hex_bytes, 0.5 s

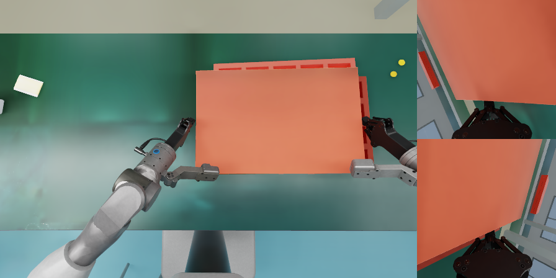R 426 626 124, -27 64 72, -25 -77 59, 0. L -49 633 122, 38 65 66, -33 76 -56, 0. Camera 735, 0 99 11, 100 0 0

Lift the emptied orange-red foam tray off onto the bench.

95185A864800800800FFF6D1880767800800800FFF
